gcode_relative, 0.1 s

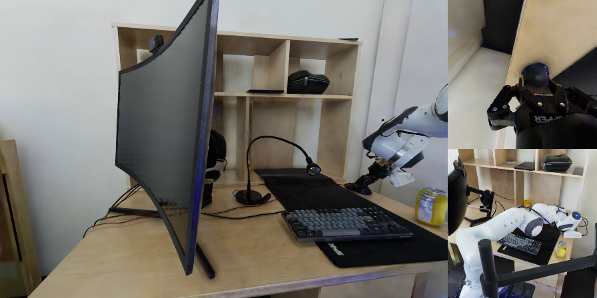R 758 -399 15, 51 15 -84, -28 96 0, 69. Camera 21 417 362, 97 -16 -17, -16 -99 1

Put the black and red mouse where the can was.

G91 G1 X0.0 Y0.0 Z0.0 A0.0 B0.0 C0.0 S29.1
